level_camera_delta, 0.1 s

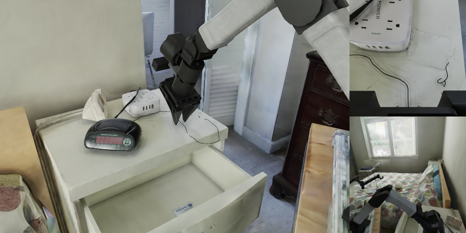R 17 408 716, -26 88 40, 83 -1 56, 30. Camera 617, 0 49 87, 100 0 0

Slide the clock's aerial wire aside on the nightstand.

R499501502501500501499
